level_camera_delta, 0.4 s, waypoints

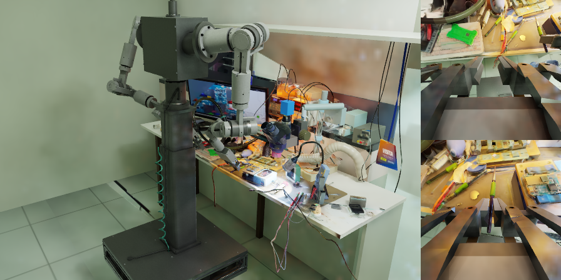R 148 862 1910, 44 74 52, 71 7 -70, 7. L -56 778 2022, 49 82 29, 51 0 -86, 27. Base. Camera 907, 0 34 94, 100 0 0

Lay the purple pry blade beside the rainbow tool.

R502503501500500500494 L500500500500500500502 B500500500
